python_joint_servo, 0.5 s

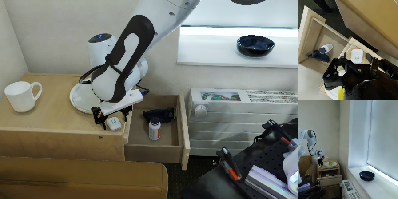R joints 43 45 -9 -106 9 149 30, 512 352 210, -2 -3 -100, 5 100 -3, 76. Camera -71 564 829, 66 -41 -64, -53 -85 0
arm.servo_j([0.750, 0.791, -0.151, -1.843, 0.150, 2.594, 0.529])
arm.gripper.move(0.076)

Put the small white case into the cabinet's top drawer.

arm.servo_j([0.740, 0.798, -0.142, -1.846, 0.163, 2.631, 0.529])
arm.gripper.move(0.035)
